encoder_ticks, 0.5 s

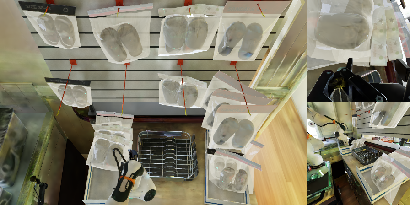R joints -50 -30 68 -150 135 145 -5, 533 166 218, 77 43 -48, 59 -19 78, 75. Camera -16 2 1504, 59 2 -80, 3 -100 0
1482,1702,2817,344,3589,3698,1988,75

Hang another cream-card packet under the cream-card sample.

1433,1648,2842,311,3698,3605,1928,75
